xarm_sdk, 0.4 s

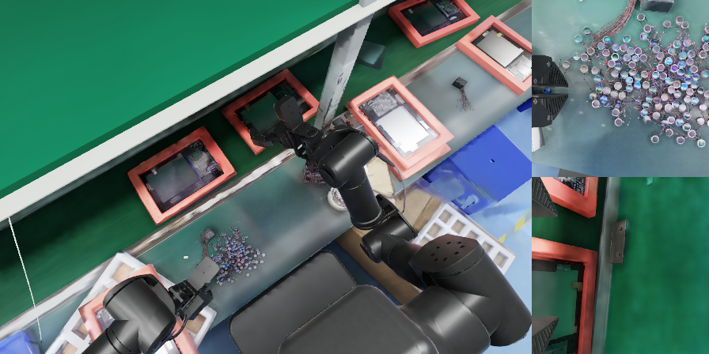R 589 -224 137, 80 13 -58, 16 -99 0, 108. L 261 203 14, 2 -6 -100, -97 -23 0, 8. Camera 207 20 924, 26 -18 -95, -56 -83 0
right.set_servo_cartesian([589.0, -224.0, 137.3, -179.9, -54.5, 9.0])
right.set_gripper_position(850)
left.set_servo_cartesian([261.3, 202.9, 14.3, -179.8, -3.3, -76.5])
left.set_gripper_position(60)

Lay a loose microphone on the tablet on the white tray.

left.set_servo_cartesian([261.2, 203.4, 25.2, -180.0, -3.2, -76.4])
left.set_gripper_position(6)
